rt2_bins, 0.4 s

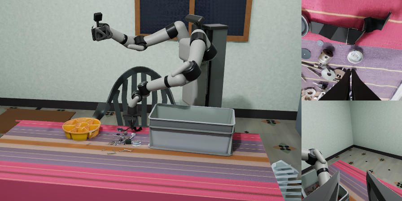R 529 43 560, -25 97 3, 96 25 -10, 37. L 434 134 49, 1 0 -100, -94 35 -1, 2. Camera 922 1757 829, -33 -88 -34, -94 35 0

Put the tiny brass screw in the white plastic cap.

0 128 128 128 128 128 128 148 126 127 126 128 128 128 255
